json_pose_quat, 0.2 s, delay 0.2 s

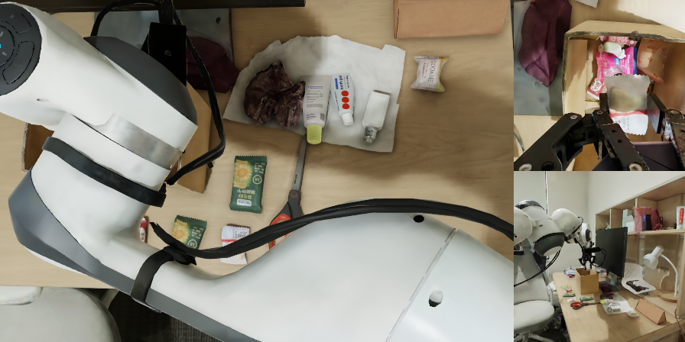R 697 369 196, 13 7 -99, -98 16 -12, 42. Camera 469 132 868, 19 12 -97, -14 -98 -15
{"arm": {"position": [0.697, 0.369, 0.196], "rotation": [0.073, -0.648, 0.758, -0.015], "gripper": 0.042}}

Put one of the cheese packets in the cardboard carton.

{"arm": {"position": [0.703, 0.364, 0.175], "rotation": [0.069, -0.638, 0.767, -0.013]}}
